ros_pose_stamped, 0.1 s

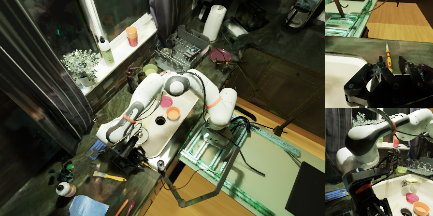R 482 -207 37, -15 82 -56, 99 17 -2, 46. Camera 652 64 1182, -41 -32 -85, -62 79 0
pose: {position: {x: 0.4816, y: -0.2073, z: 0.0371}, orientation: {x: -0.573, y: -0.672, z: -0.297, w: 0.364}}
gripper: {position: 0.0455}

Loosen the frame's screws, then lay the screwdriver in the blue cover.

pose: {position: {x: 0.4829, y: -0.2038, z: 0.0451}, orientation: {x: -0.559, y: -0.660, z: -0.325, w: 0.382}}
gripper: {position: 0.0461}
